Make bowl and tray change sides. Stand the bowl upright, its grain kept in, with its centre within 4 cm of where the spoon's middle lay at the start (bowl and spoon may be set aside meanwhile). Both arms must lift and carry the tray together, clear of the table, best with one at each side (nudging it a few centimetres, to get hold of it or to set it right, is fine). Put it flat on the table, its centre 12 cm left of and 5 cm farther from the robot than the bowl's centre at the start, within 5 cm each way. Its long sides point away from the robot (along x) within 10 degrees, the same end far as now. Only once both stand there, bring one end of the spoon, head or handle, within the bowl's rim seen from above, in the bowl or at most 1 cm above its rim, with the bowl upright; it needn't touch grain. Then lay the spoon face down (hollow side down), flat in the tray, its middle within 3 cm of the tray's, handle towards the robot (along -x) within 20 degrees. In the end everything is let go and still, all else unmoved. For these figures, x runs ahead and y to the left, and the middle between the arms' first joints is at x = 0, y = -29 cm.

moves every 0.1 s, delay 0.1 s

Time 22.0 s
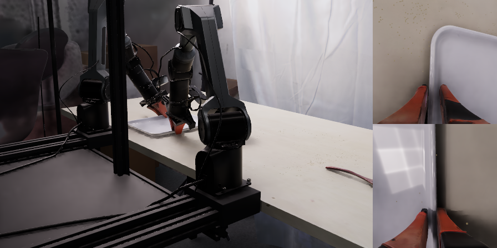C515 R493592577494591542556538426010 L480592625555583500557462427011

R500502499 L499502498
R500502499 L499501498
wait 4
R500501500500500500518 L500501499500501500517
R500501500500500500518 L500500499500501500517
R500498498500500500514 L498497500500500500513
R502498492 L494496502
R504487486497500499500 L491491503
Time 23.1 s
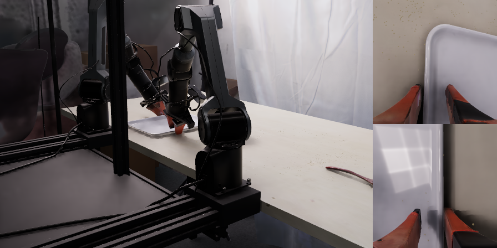C515 R492592578493589544556540428027 L480591623556583498555461426026

R505475480497500499500 L488485503
R513461469496504499500 L485476504
R520447465497508500500 L486467504
R539456459496518500500 L494459498501502498500
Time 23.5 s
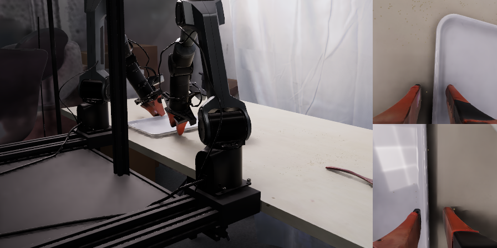C515 R494584570495592540555535425027 L474588623552585499558464427026

R557472455494527499500 L502455493500505498500
R570487451492533499500 L520462486500508499500
R573492450491535498500 L535471480499510500500
R573491450491535498506 L545478476499511500500
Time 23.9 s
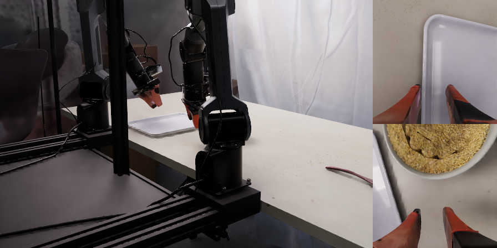C515 R510579556506594533533529410027 L475580619550586495555464425026

R572489450491535498506 L548480475498511500500
R571489449492535498505 L549480476499511500500
R571490448492535498500 L549480476499510500500
R570491446491535498500 L549482475498510500500
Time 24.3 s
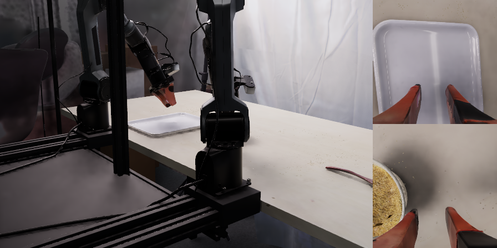C515 R532578540517597519497520402034 L488577609546588486546463419026

R570491446491535497500 L549483474497510501500
R569490446491535497500 L549484473497511501500
R569490445491534497500 L549483471497511501500
R568490445491534498506 L548483470496511501500
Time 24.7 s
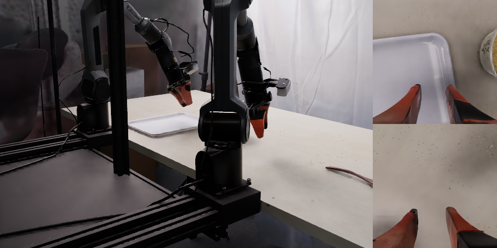C515 R557578521523597499456509411034 L504575599540589478536463414026

R568490446491534498506 L547483470496511501500
R566490449491534497505 L542484473496510501500
R565490450491533497500 L538484475497509501500
R554490458492528498500 L531485479497507501500
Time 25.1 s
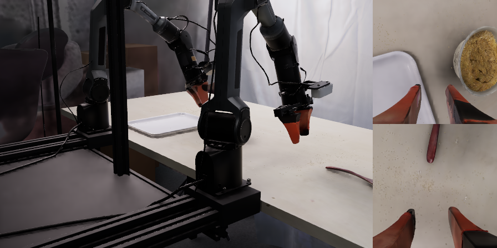C515 R575577506522596483429503429041 L515573591534590472529461412026

R544491465493523498500 L527485482498506500500
R525491478495514499500 L518487489498504499500
R512492487497508499500 L511488493499502498500
R504492494499504499500 L507488496
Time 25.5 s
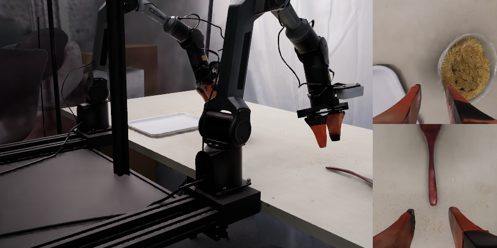C515 R588577496517594472415500447041 L521573587530590469525461411026

R503492496 L506488498
R503492496 L506488498
R503492496 L506488498
R502493497 L505489498
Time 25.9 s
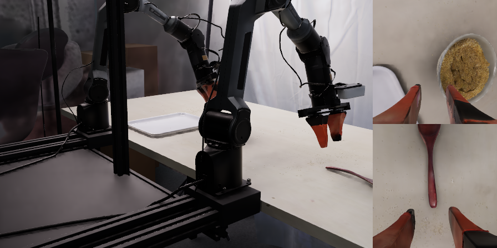C515 R588576496517594472415500448041 L522572587530590468525461411026

R501494498 L504492498
R501495499 L503494498
R501496500 L502496499
R501497501 L501496499
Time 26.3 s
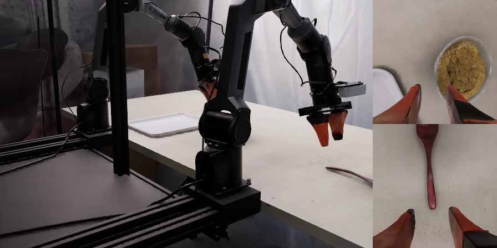C515 R588575495517594471414500449041 L523571586531589468524460411026

L501497500
hold
hold
hold
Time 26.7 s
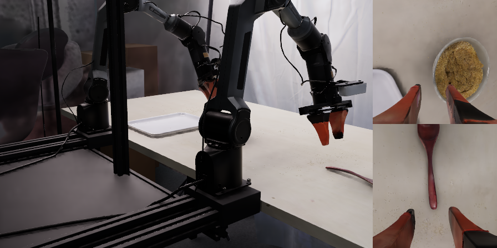C515 R589575495517594471414500449041 L523570586532589468523460412026

hold
R505521493500498500492 L504513494
R510542486499498500492 L509526488
R511552484499498500495 L512537485
R508554485 L512546486
R504540489 L508539490
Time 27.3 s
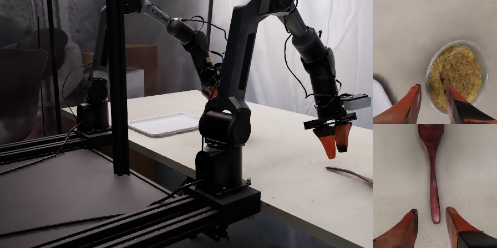C515 R592586491519594471415501448034 L527577581533589467523459412026

R502529492 L505530494
R500518496 L501519498
R498512497 L499514500
R497509497 L497511501
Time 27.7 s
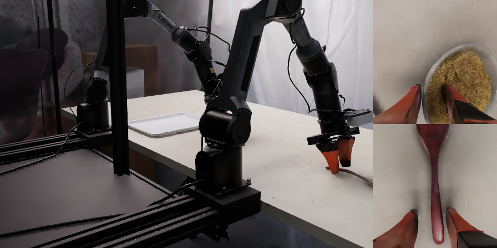C515 R594591490520594471415502447034 L529582580533588467524459412026

R496509497 L496511500
R496509497 L496511500
R496509497 L496511500
R496507498500500502467 L496509500500501502474
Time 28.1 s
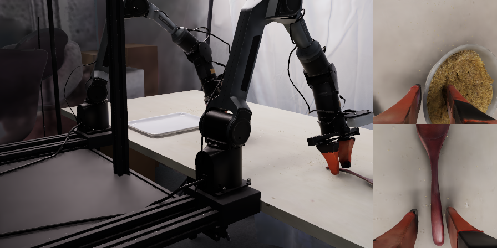C515 R593592489519594471415501447034 L528583580532589467524459412026

R498504499500500501467 L498506500500501501474
R499498499500500501482 L499498500500500501487
R499494500500500501488 L499492500
R499483500500500501488 L499482500
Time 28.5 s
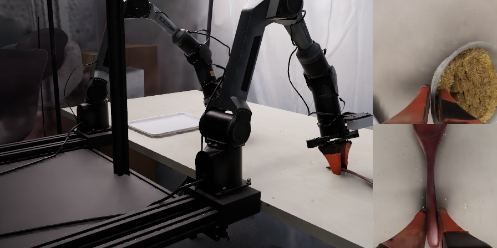C515 R593593489518594471415500447013 L528584580531589467523459412005

R499472500500500500488 L500471501
R500474500 L501473501
R501481502 L503475500
R502489503 L506478500499500496496
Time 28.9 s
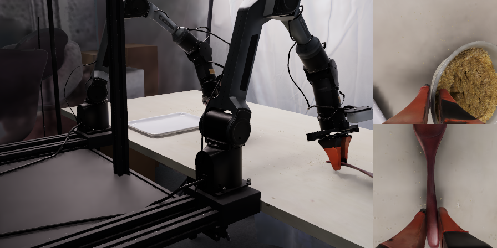C515 R592588488518594470415499447013 L526582580527591468524461411005

R502492503 L507480501499499496496
R502492503 L507481500500499496496
R502492503 L508481500500499496496
R501493503 L507484500500499496496
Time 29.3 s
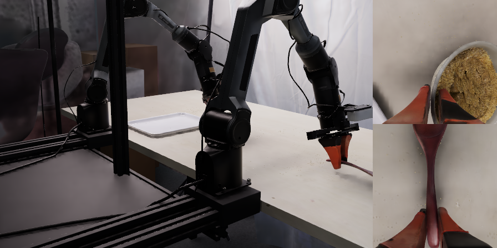C515 R592587488518594470415499447013 L527580580529590467524460411005

R501495502 L504490501
R500497501 L501496500
hold
hold
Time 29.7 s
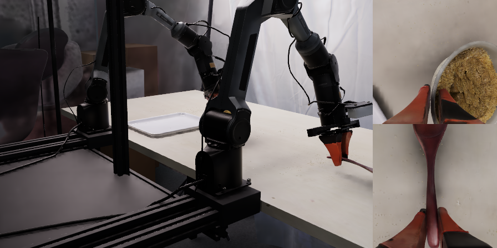C515 R593586489518594471415500447013 L528578580530590468523460411005

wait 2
L507500489500501500496
L513501479
L519502468500503500496
L522505462500503500496
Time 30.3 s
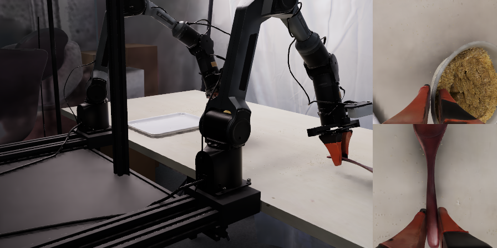C515 R593586489518594471415500447013 L530576576531589467522459412005

L521513464500503501496
L520519468
L514524482501501500496
L509527493
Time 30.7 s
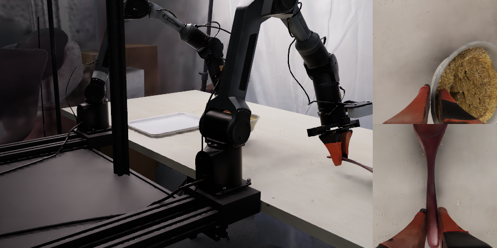C515 R593586489518594471415500447013 L536580562528589464519458411005

L505520499
L503514503
L500510503
L499509502
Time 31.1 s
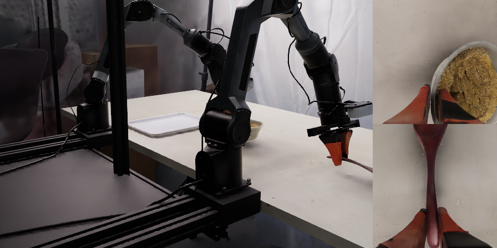C515 R593586489518594471415500447013 L537582561530589464519458411005

L498509502
L498509502
L499508502
L499505501
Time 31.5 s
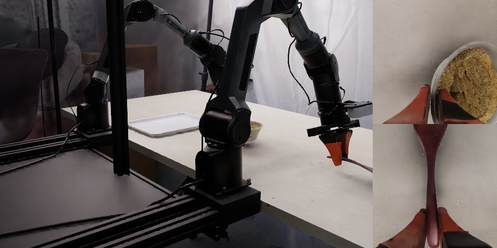C515 R593586489518594471415500447013 L537584561529589465519459411005

hold
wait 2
L499498501501500500516
L497495503501500500516
L494484507501500500512
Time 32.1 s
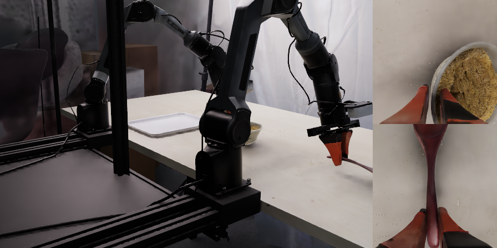C515 R593586489518594471415500447013 L537584562530589465519459411019

L489475511
L477465520501499502500
L466459526502499503500
L449469533504495504500
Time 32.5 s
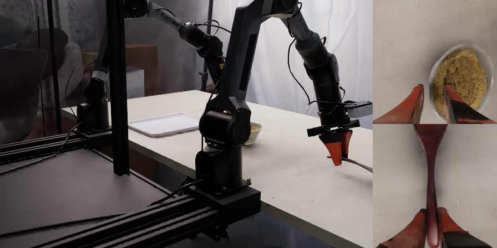C515 R593586489518594471415500447013 L535572566533588466519459411020

L435482537505493505500
L427493539506491505505
L426495541506490505505
L427494540507490504505
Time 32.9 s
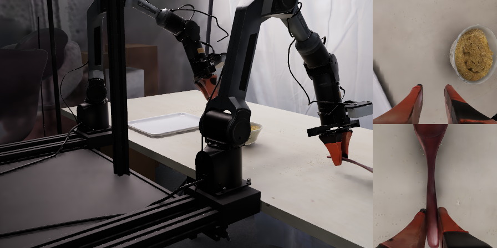C515 R593586489518594471415500447013 L517565577535590473527462411023

L427493540507491504500
L429493537507492504500
L430494535506493505500
L441496528505495505500
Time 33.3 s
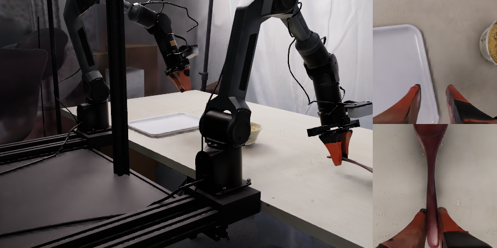C515 R593586489518594471415500447013 L494560592538591485540469414027

L451498522504496505500
L468502512502499504500
L481504504501500504500
L489505500500501504500
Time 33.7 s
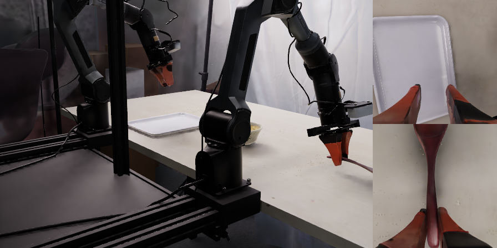C515 R593586489518594471415500447013 L484558599538592491544473414027

L491505498499501504500
L492506498499501504500
L492506498499501504500
L493505499499501503500
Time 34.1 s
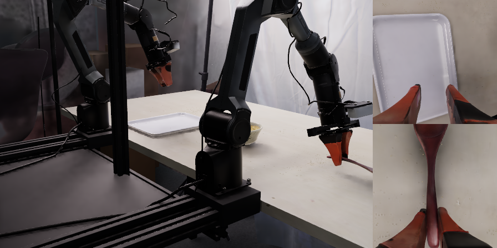C515 R593586489518594471415500447013 L483558598537592490544473414027

L495503499
L498502500
hold
hold
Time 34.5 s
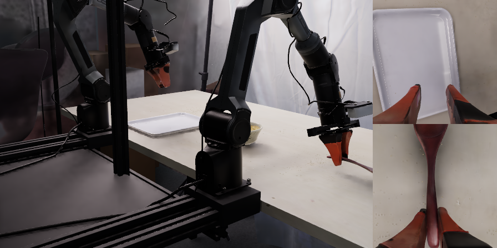C515 R593586489518594471415500447013 L482559598535593490544474414027

hold
R490497508502498502490
R480492515503496503490
R463486527506493504490
R450483535507490506490
R440480540509488508490
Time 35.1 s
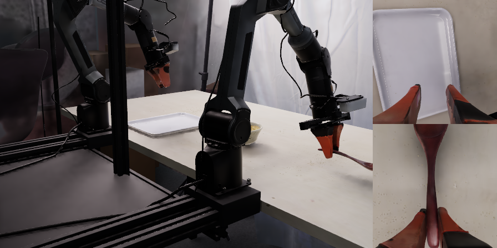C515 R584581497518596478418502442013 L481559598535593490544474414027

R437479542509487509490
R435478542510486510490
R435478543511485510490
R435477544513483510490
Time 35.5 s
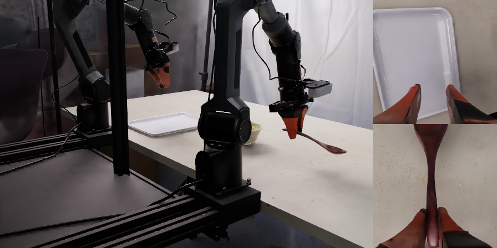C515 R564574512511599492428503430013 L481559598535593490544474414027

R436475547515482510490
R437473548516481511490
R438473548516480511490
R438472548516480511490
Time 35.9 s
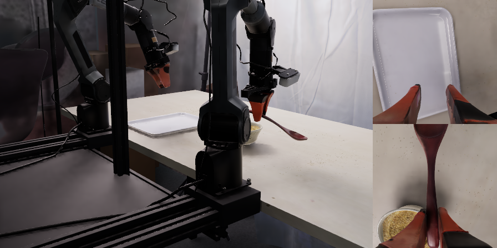C515 R544565528500599511444509418013 L481559598535593489544474414027

R437472548517480511490
R437472548517480511490
R437472548517481511490
R449490541514484509490
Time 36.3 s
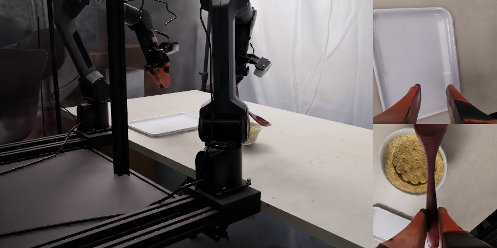C515 R524556543484595527462519410013 L481559598535593489544474414027

R461511534511488507490
R479526522506494504490
R493532513503498501490
R499524506
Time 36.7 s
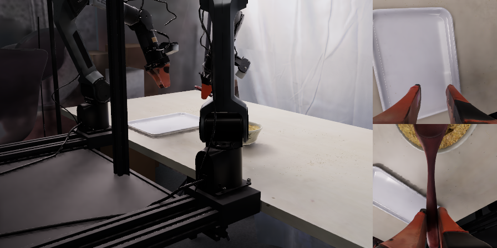C515 R514560551476591533470525408013 L481559598535593489544474414027

R501515503
R501508503
R501507502
R501507502
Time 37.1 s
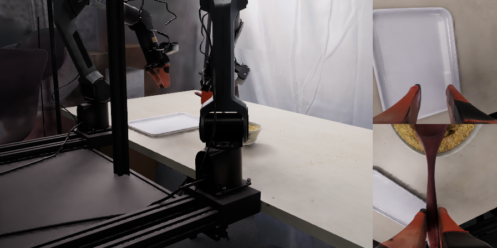C515 R514562552476591533471526408013 L481559598535593489544474414027

R501507502
R500506502
R500504501
hold
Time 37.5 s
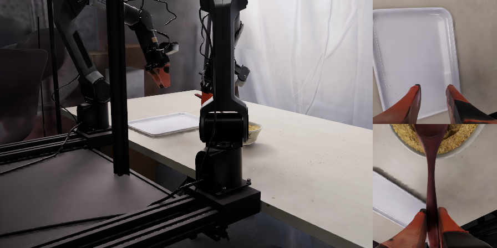C515 R514563552476591533470526408013 L481559598535593489544474414027

hold
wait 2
R500490500 L508496492496496497500
R500481499 L516492484491493495500
R499465497504501502490 L529485471482486491506
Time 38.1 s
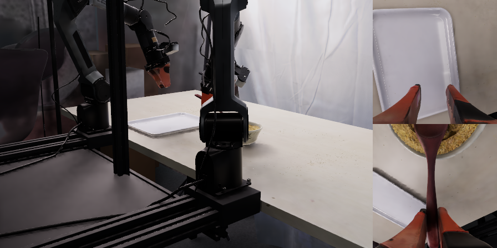C515 R514563553476591534470526408013 L483559597537592488546471416027

R500451495507501504490 L538479462475482489506
R501443491515503507490 L542472456470480489505
R502441489522505510490 L543468453467480489500
R500446486526506512490 L540464453465481491500
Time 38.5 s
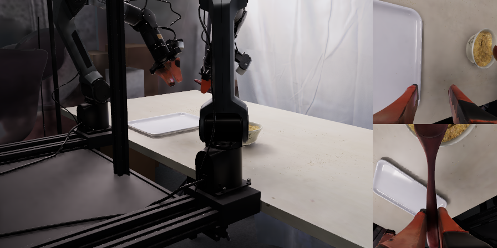C515 R514548550471585545466534413013 L494552584550582471556444439034

R500452486528507513490 L537462453464482493500
R501454486528507513490 L534460454463483495500
R502454486529508513490 L531458454462484497500
R502453486529507513490 L527457457461486499500
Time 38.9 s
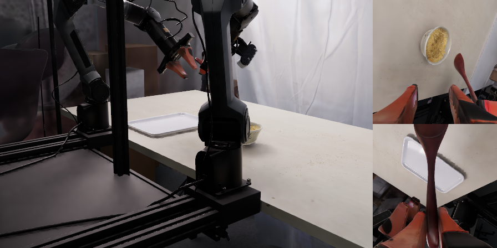C515 R513536546465566566455550426013 L503543570560566454561426473034

R502453485529507513490 L525455459461487501500
R501455486528507512490 L521455461462489502506
R500457486526506511490 L518455463462491503506
R499464488522504509490 L514461470468493503500
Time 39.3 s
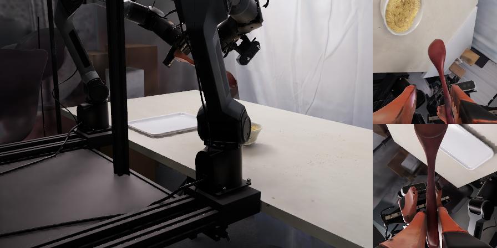C515 R514522541466535587439563452013 L511529555567542439564426519039

R499469489518503507490 L511467476473495503500
R497478492512501504490 L507478486484497502500
R497486495507500502490 L504487493492499501500
R497491497504499500490 L502493497497500500500
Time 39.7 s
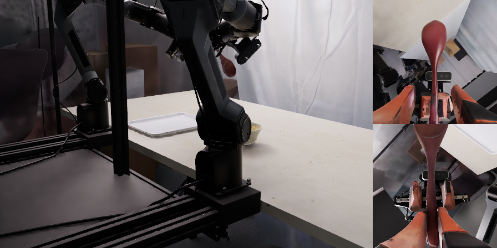C515 R515516539468520593434565463013 L514522550569531434565434537039

R497493497 L502495497
R497493497 L501495497
R497493497 L501494497
R497494497 L501495498
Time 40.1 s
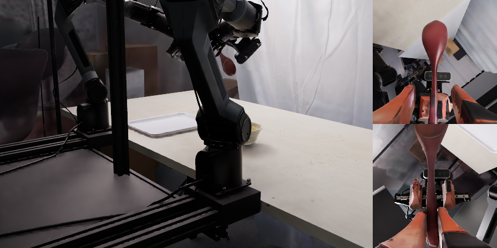C515 R514515539468519593434566464013 L514521550568530434565434537039

R498496498 L500497499
R499497499
hold
hold
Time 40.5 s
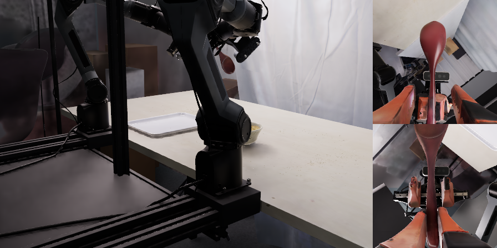C515 R514515539467518593435566464013 L514521549569530434565434538039

hold
L507503493
L515506485
L521509481499499501493
L524510482500499500493
